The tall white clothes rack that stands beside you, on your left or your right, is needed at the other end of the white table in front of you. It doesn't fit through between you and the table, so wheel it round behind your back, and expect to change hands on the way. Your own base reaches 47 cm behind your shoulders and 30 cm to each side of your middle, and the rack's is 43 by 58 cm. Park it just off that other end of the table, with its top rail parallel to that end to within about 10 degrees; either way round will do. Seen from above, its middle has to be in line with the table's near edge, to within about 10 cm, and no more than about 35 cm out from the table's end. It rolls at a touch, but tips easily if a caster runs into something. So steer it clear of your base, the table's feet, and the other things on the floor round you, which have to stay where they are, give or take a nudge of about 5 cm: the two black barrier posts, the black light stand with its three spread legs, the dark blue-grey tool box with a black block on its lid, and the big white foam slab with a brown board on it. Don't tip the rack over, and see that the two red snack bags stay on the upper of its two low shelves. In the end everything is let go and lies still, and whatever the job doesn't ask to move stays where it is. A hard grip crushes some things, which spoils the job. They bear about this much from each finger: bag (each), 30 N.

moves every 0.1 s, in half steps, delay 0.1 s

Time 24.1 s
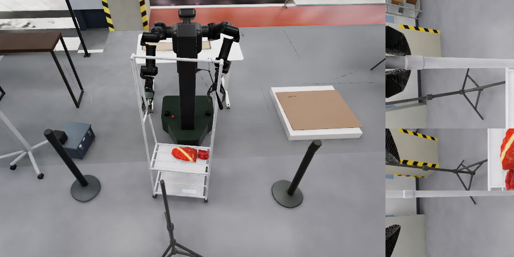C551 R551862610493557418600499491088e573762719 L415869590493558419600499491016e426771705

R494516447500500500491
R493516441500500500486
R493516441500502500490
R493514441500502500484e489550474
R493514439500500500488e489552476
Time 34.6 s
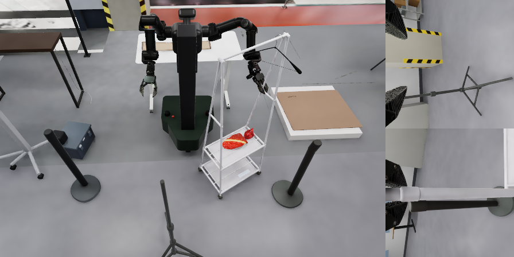C551 R660867654545557431584499554017e614771760 L417850615493558419600499491074e423746722

R537502547500490502490
R535502547500490502490e495484507
R534502549500490500490e493482505
R534502551500490500490
R534502551500490500490
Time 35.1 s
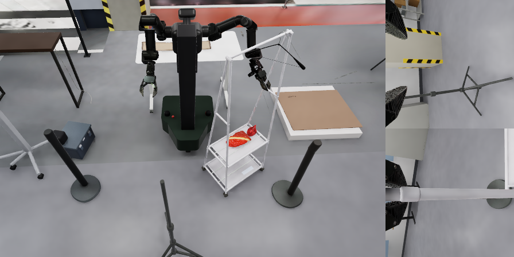C551 R668867665549557433581500559017e614768764 L417850615493558419600499491074e423746722

R536502551500490500490
R534502551500490500490
R534502553500490502490e492484501
R532502552500488502490e491482495
R532504552502488500490
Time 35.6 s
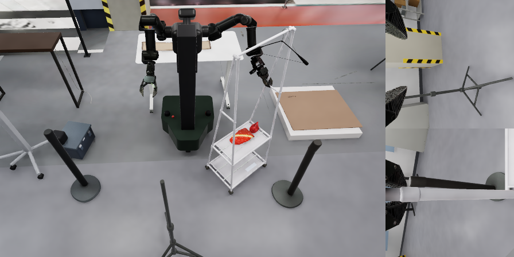C551 R675867676552557436577501564016e613765766 L417850615493558419600499491074e423746722

R528502548502490500490
R525502543500490500490
R522502537500492500490
R513502522e495494489
R512502520e494494485
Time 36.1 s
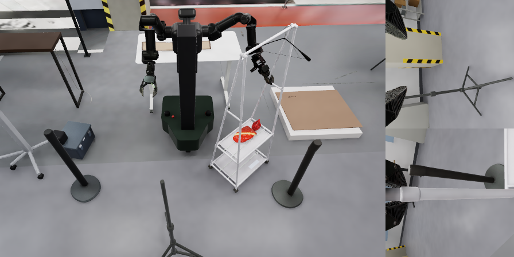C551 R680867685556557440573500568017e612763767 L417850615493558419600499491074e423746722

R510502517500494500490
R510502519500494500490
R512502520500494500490
R513502522500494500490
R513502522500494500490
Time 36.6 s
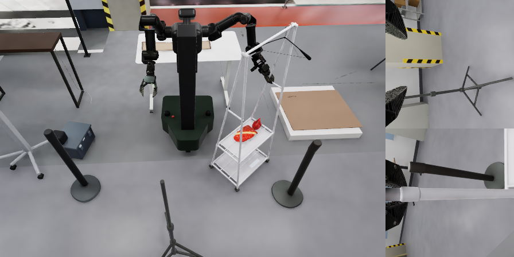C551 R681867688557557440573500569017e611762766 L417850615493558419600499491074e423746722

R512502520500494500490
R508502513e497498492
R505502509e497498490
R505502505
R504502502
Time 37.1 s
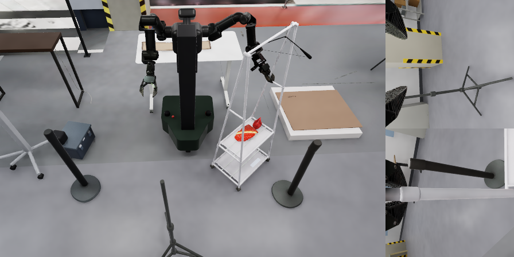C551 R683867690558557441571500570017e611761765 L417850615493558419600499491074e423746722

R503502504
R503502504
R504502502
R502502502
R505502509
R508502515500496500490
R513502528500494500490
R518502536500492500490
R522502549500490500490
R525502558500488500490
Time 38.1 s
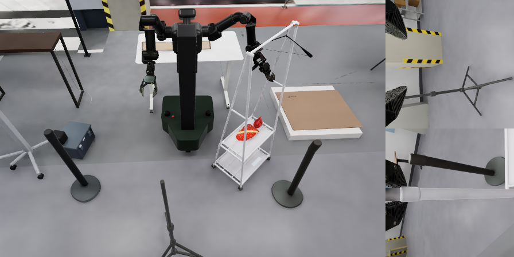C551 R685867695560556443569500573017e611761766 L417850615493558419600499491074e423746722

R525502561500488502490e493492495
R525502561500488502490e493490491
R523504561502488500490
R519502557502488500490
R519502559502486500490
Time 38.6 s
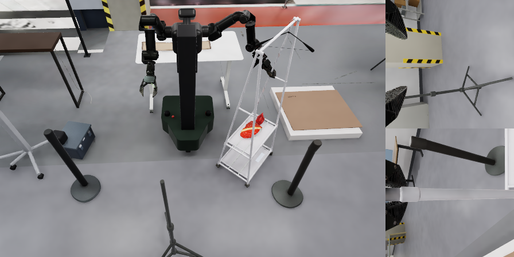C551 R691867708565557449561501579016e610759766 L417850615493558419600499491074e423746722

R519502561500486500490
R518502563500486500490
R518502565500486500490e495496491
R516502562500486500490e496496487
R515504562502488500490
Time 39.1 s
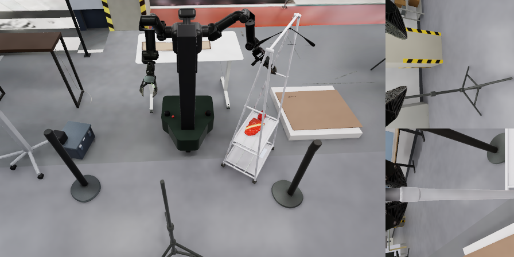C551 R695867723570556457552501585016e609758768 L417850615493558419600499491074e423746722

R513504562502488500490
R513504562500486500490
R512502564500484500490
R512504564500484502490e499498494
R510504566500486502490e497500490
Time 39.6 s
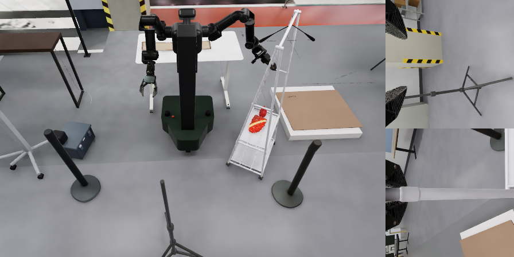C551 R699867737575556465542501591016e609758769 L417850615493558419600499491074e423746722

R508504563502488500490
R507502561502488500490
R505502561500486500490
R504504563500486500490
R506504565500486500490e500502496
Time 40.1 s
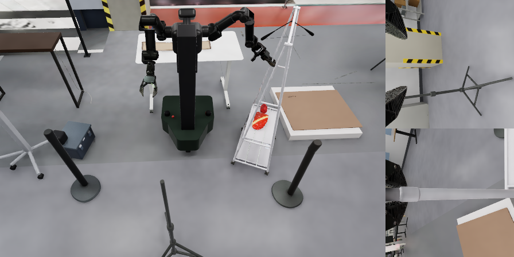C551 R701867751578557473532501595017e609758769 L417850615493558419600499491074e423746722

R506504565500486502490e501502492
R504504565502486500490
R500504563502488500490
R500504564500488500490
R500504564500488502490
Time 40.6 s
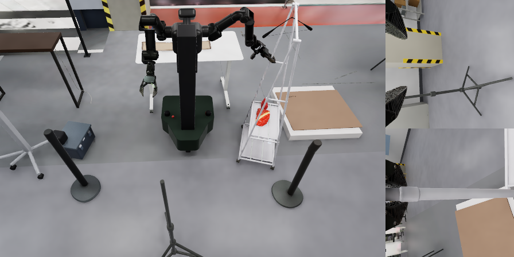C551 R702867766581556482522501598017e610758769 L417850615493558419600499491074e423746722

R500504563500488502490e502504498
R500504563500488500490e503506494
R500504564502490500490
R498504564502490500490
R496504564500490502490
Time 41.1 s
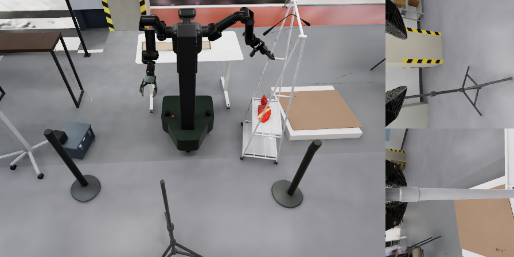C551 R703867781582557489513501599017e610759770 L417850615493558419600499491074e423746722

R496504564500490502490
R496504564500492500490e506512499
R496504562500492500490e508514497
R496504562502492500490
R496504562502494500490
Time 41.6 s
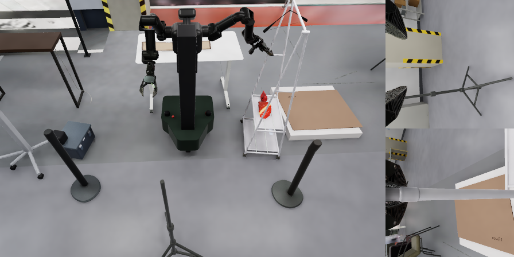C551 R703868795582557494506501600016e612761772 L417850615493558419600499491074e423746722

R496504566500494500490
R494504566500494502490
R494504562500492502490e508516503
R495504560500494500490e510518501
R494504562502496500490
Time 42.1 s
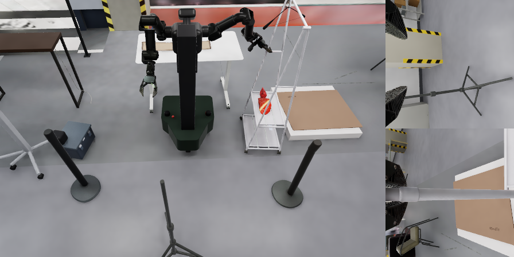C551 R702868810582557498501502600016e614764774 L417850615493558419600499491074e423746722

R492504564502496500490
R492504562500496500490
R492504562500494500490
R492504562
R492504562e511528505
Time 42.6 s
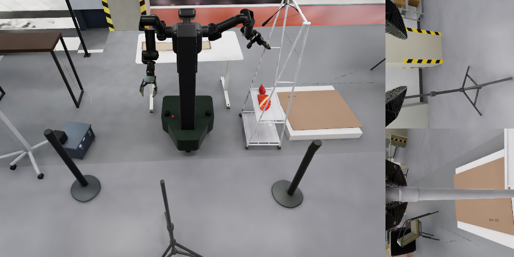C551 R701868825582557501498501600017e616768777 L417850615493558419600499491074e423746722

R492504562500496502490e512532503
R493504560
R493504560
R490504561
R491504559502498500490
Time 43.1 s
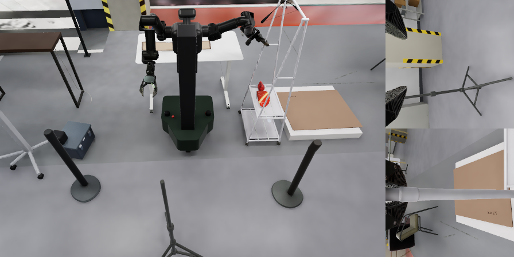C551 R700868840582557503496502600016e618775780 L417850615493558419600499491074e423746722

R491504559
R491504559500498500490
R491504559
R493504558e509548511
R493504558502498500490e509550511
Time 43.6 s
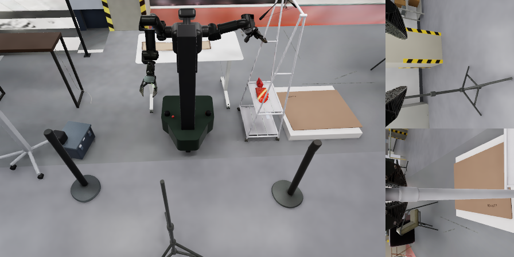C551 R698868855582557504494502600016e620784785 L417850615493558419600499491074e423746722

R491504559
R489504559
R486504561
R489504559
R489504557
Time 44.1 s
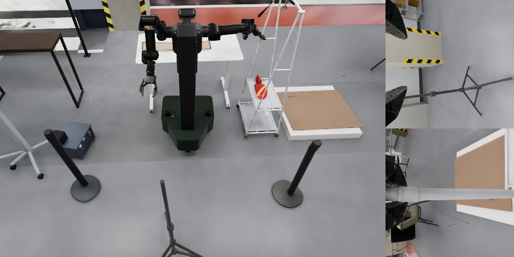C551 R696868869582557505493502600016e621796790 L417850615493558419600499491074e423746722

R489504557
R489504559502500502490
R489506559
R488504561
R484504561
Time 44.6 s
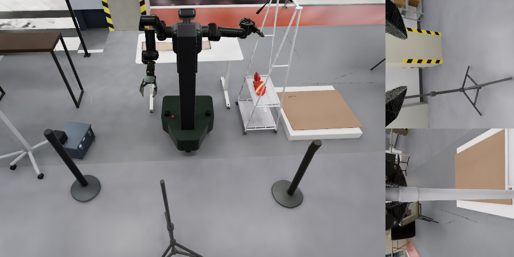C551 R694869883582556505492502600016e619810799 L417850615493558419600499491074e423746722

R484504561
R484504561e473520559
R484504561e470512561
R487504539
R488504535
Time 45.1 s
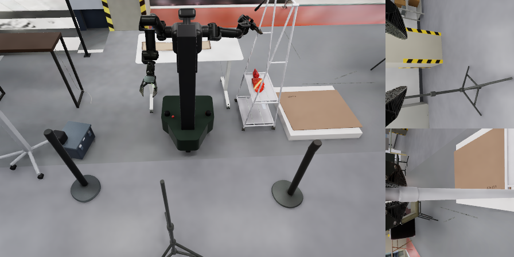C551 R692869895582557505493501600017e613817811 L417850615493558419600499491074e423746722

R492504533
R492504535
R491504525
R492504519500498500490
R494504517
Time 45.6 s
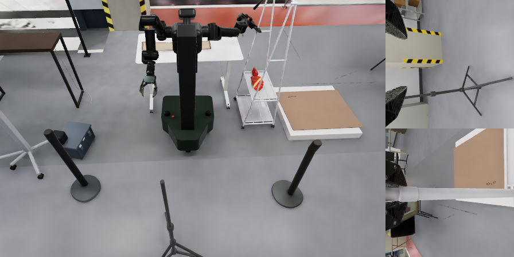C551 R691869903582557506492501600017e608819820 L417850615493558419600499491074e423746722

R494504517
R492504519
R492504517
R494504517
R494504515
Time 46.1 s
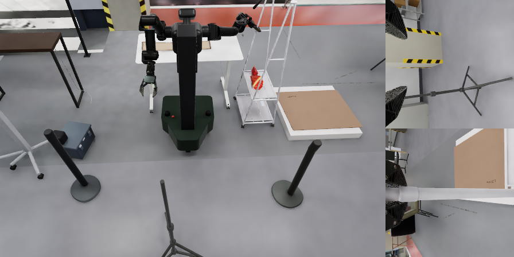C551 R690869907582557506492501600017e604818825 L417850615493558419600499491074e423746722

R495504509
R495504505
R496504501
R496504501
R496504501
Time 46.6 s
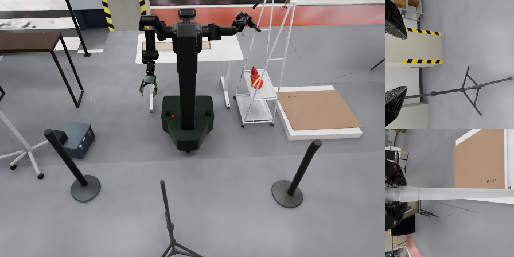C551 R690869909582557506492501600017e602818827 L417850615493558419600499491074e423746722

R496504500
R496504500
R498504500
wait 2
R498502500500500502529
R496502500500500502529
R494498497500500500540
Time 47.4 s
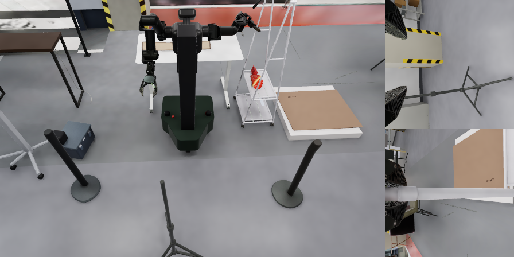C551 R689869910582557507491501600026e603818827 L417850615493558419600499491074e423746722

R495492495500502498536
R473474493498502498530
R447456491500500500519
R426440495502498500509
R419436490
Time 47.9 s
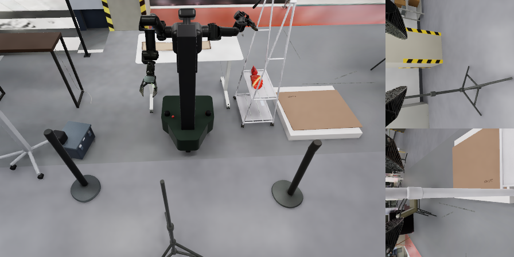C551 R680864909581558506492501600073e606818822 L417850615493558419600499491074e423746722

R416438496
R420438494
R454462496e509480493
R488484499e506484499
R507494495
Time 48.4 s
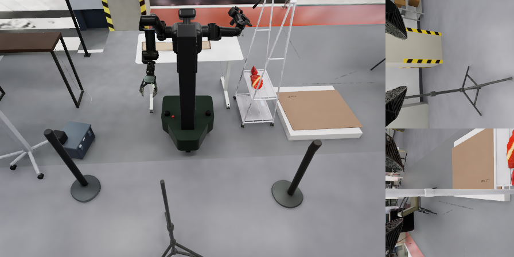C551 R663852908581558507491500600075e610815817 L417850615493558419600499491074e423746722

R504494497
R504496497
R504496497
R502498498
hold
hold
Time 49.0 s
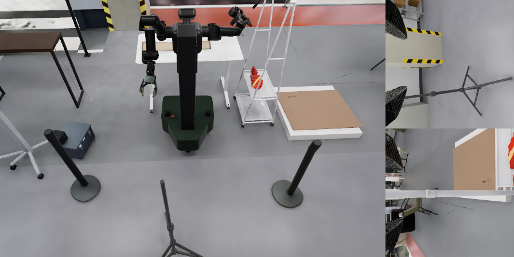C551 R663852907581558507491501600075e611814817 L417850615493558419600499491074e423746722

hold
hold
hold
hold
hold
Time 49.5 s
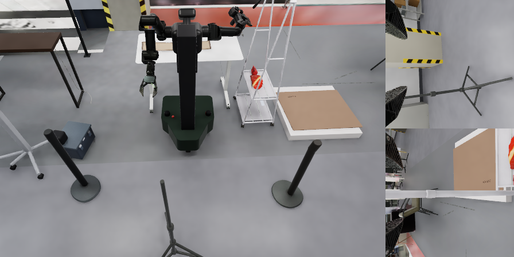C551 R664852907582558507491501600075e611814817 L417850615493558419600499491074e423746722

hold
hold
hold
hold
hold
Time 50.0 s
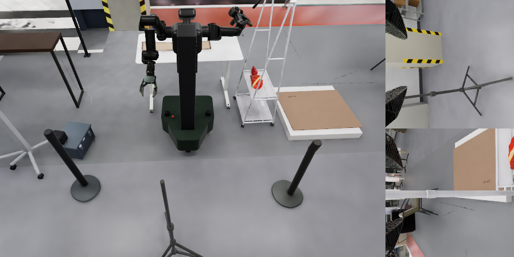C551 R664852907582558507491501600075e611814817 L417850615493558419600499491074e423746722

done
